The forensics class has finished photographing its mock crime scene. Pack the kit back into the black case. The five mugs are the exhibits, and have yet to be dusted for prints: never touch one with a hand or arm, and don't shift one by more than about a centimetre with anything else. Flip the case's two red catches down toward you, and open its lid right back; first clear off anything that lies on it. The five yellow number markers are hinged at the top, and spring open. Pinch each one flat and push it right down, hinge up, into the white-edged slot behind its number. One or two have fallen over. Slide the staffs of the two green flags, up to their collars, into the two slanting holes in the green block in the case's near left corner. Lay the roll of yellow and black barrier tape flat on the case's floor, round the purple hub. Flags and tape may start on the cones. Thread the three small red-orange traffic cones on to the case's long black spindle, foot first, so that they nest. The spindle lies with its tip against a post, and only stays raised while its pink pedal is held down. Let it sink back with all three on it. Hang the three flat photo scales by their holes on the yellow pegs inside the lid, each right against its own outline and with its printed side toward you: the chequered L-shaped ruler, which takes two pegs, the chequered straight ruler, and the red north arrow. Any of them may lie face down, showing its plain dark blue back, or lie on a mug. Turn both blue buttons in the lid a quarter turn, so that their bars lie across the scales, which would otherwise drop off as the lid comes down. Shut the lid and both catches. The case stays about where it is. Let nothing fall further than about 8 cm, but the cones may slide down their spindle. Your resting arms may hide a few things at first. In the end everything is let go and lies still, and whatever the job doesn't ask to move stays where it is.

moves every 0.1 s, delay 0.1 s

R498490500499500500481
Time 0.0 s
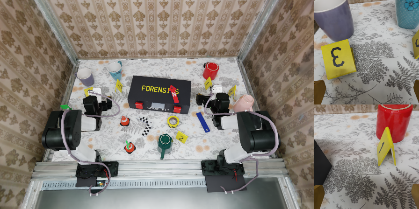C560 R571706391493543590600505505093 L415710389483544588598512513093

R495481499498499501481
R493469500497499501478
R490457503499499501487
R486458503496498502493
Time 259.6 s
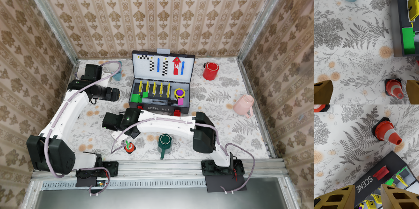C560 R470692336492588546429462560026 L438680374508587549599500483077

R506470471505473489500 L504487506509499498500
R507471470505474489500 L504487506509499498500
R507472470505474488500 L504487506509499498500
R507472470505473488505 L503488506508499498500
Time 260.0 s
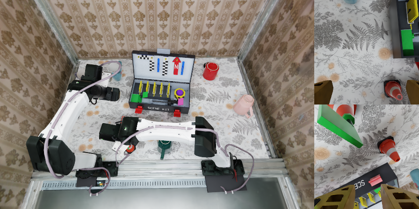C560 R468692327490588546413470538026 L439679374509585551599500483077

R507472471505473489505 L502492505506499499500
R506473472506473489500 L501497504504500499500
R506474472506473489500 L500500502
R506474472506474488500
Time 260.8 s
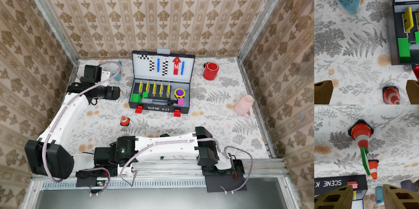C560 R465688310485588546401487492030 L439677376510582556599499484077

R509484489504487492500
R509484489504488492500
R509487491504489493500
R509489491504490492500
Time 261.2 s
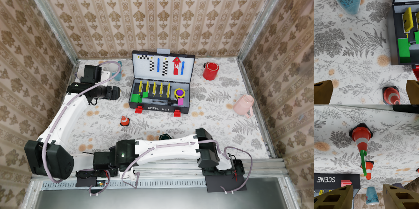C560 R465687307483587546402491482030 L439677376510582556599499484077

R509490491504490492500
R509490491504491492500
R509492494503493493500
R509493497503495494500
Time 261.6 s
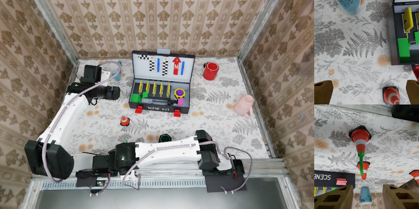C560 R465686304482587546404494475030 L439677376510582556599499484077

R510494499503497495500
R509493499503497495500
R509493499503498495500
R509493499503498495500
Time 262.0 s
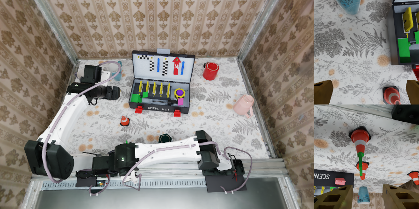C560 R465686304483587546404495473030 L439677376510582556599500484077

R509494499502498496500
R507497500501499497500
R505498501
R503498501
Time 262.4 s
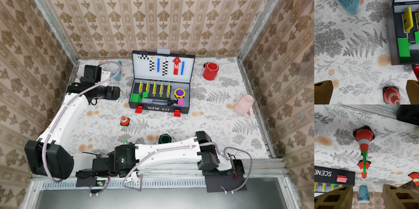C560 R467685304485587547404499472030 L439677376510582556599500484077

R501498501
R500498500
R500498500
R500498500
R500498500
R500498500
R500498500
R500498500
R500498500
hold
R498508508500501501500
R495518515500503501500
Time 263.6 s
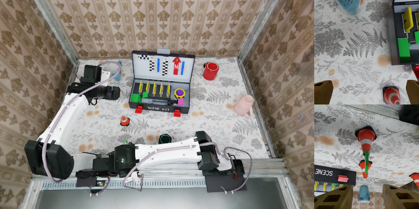C560 R467685304486587547404500472030 L439677376510582556599500484077

R493526520500504501500
R490525521500504503500
R489524520500503503500
R489519513500502503500
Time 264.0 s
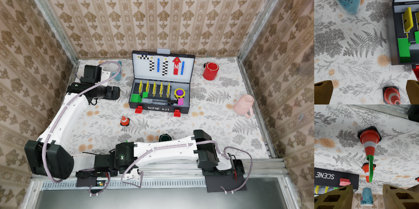C560 R467691309489587548403501475030 L439677376510582556599500484077

R489517509
R490518508
R493520509
R493520510
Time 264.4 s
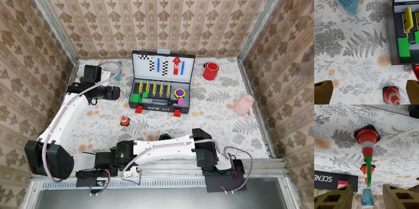C560 R466694310487587548403499476030 L439677376510582556599500484077

R493518510
R493517509
R494519508
R494520508
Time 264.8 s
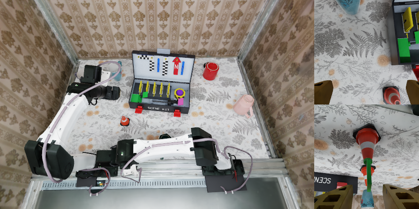C560 R465696312487587548403498476030 L439677376510582556599500484077

R495518507
R495515506
R495514504
R496514504
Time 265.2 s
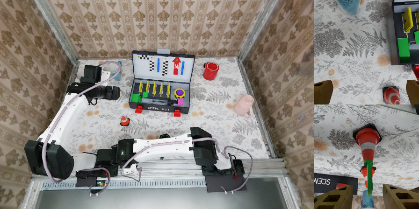C560 R465697313487587548403499476030 L440677376510582556599500484077

R496514504
R496514504
R497513503
R498512502
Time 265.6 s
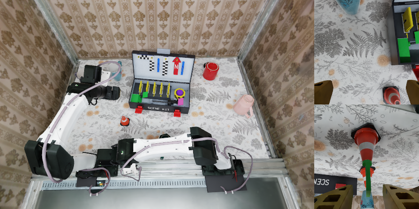C560 R464698314486586548403498476030 L440677376510582556599500484077

R499509500
R500504499
hold
hold
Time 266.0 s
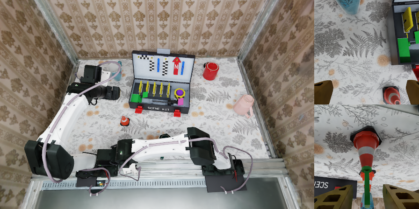C560 R464700314487587548403499476030 L439677376510582556599500484077

hold
R501499499500500500469
R500499499500500500469
R500499499500500500489
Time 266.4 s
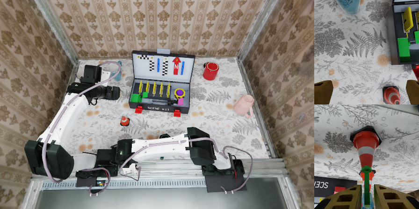C560 R464700314487587548403499476004 L439677376510582556599500484077

hold
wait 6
R500489500 L490503498497498502500
R500479500 L479506497494496504500
R500470501 L466510495490493505500
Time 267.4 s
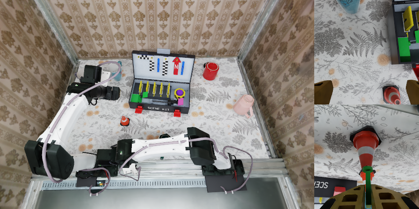C560 R464699314487586548403498476004 L438678375508583555599500485077

R502467501 L457512495488492506500
R506472500 L458512496487493506500
R508476500500500496496 L458515496485494505500
R508477500500500496496 L458516494484495504500
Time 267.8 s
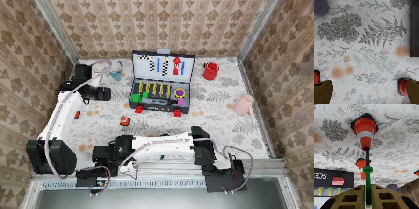C560 R462689314484586548403495476004 L425680373500589546600503495077

R508477500500500496496 L456517493483495504500
R509484500500500496496 L470513494487497502500
R509486502499502496496 L472514494487498501500
R510488504498503497496 L468515493486497500500
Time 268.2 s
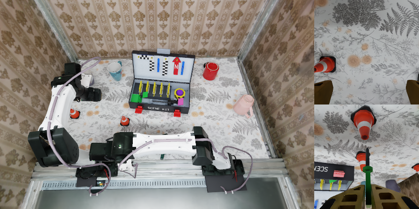C560 R462683314484586548403495476004 L413684371495594534600505500077

R508485505497504498496 L459517494484495499500
R509489505497504499496 L470515495487497499500
R509492509495508500496 L473518493487498498500
R510497512493511502496 L472519492487498498500
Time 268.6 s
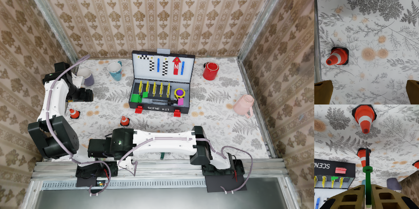C560 R463680316485587547402495479004 L402688370493597524600506506077

R509495516491513504496 L463522492485496497500
R507496512493510503496 L472519494488497497500
R507494512491512505496 L475522493488498497500
R506494513490514507496 L475526491487498496500
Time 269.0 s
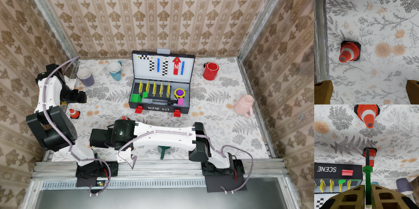C560 R464679321487589543401490490004 L392692368494599515599504510077

R506494512490514507496 L474525492488497496500
R507493517489517509496 L474528492488497496500
R507491519487519511496 L478526492489498496500
R507489521486521512496 L482521494491499496500
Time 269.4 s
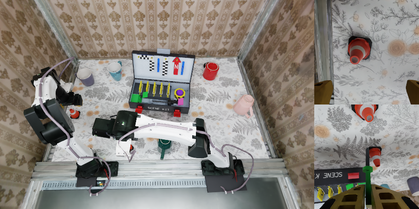C560 R466681327488592536401485506004 L385699367497600507599502514077

R506487523486522514496 L485519494491499497500
R504484522486522516496 L492513495493500497500
R503484520485522516496 L496509496494500498500
R501482520485522517496 L497508495495500498500
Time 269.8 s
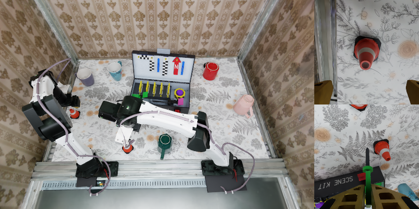C560 R469682337488596527407480530004 L381702367498600504599501515077

R500480521486523518496 L497507495495500498500
R499480521486523519496 L498508495495500498500
R499482521486522518496 L498508495495500498500
R497481522486522519496 L498507495495500498500
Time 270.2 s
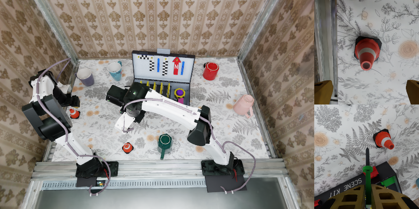C560 R472681345484597518419476554004 L381703367499600503599501515077

R496480523486522520496 L499505495496500499500
R495480524487522521496 L500502496
R494480524487522521496 L500500497
R494481523487522520496
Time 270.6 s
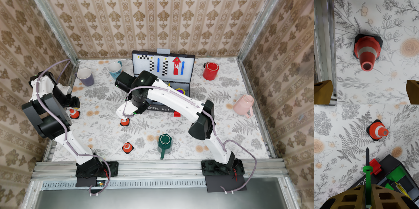C560 R474680354475596510437476574004 L381704366500600500599500515077

R496482522486522520496
R497484522486522519496
R497486523486522519496
R499488522485522518496
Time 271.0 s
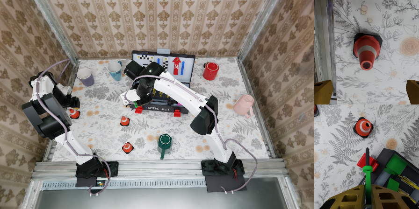C560 R476680363466594505459480589004 L381704366501600500599500515077

R499489522485521518496
R500490522485521518496
R501491522485521518496
R504494521485521518496
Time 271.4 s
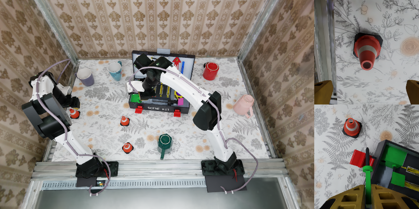C560 R480683371458591499482492598004 L381704366500600500599500515077

R505493520486521518496
R508493518486520517496
R509489518487520518496
R511489517487519518496
